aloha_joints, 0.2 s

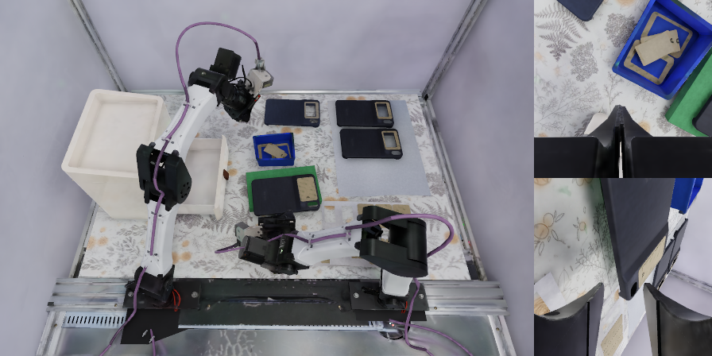R joints 79 102 51 -18 55 -23, 203 -36 61, 84 5 -54, 54 -1 84, 40. L joints -20 130 132 -60 21 28, 486 82 175, 37 -48 -79, -81 -58 -2, 0. Camera -182 7 951, 51 2 -86, 1 -100 -1
[-0.349, 2.263, 2.310, -1.047, 0.358, 0.490, 0.00, 1.370, 1.781, 0.891, -0.314, 0.951, -0.407, 0.46]

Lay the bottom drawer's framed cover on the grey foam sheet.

[-0.349, 2.263, 2.310, -1.047, 0.358, 0.490, 0.00, 1.392, 1.823, 0.800, -0.121, 1.022, -0.503, 0.45]
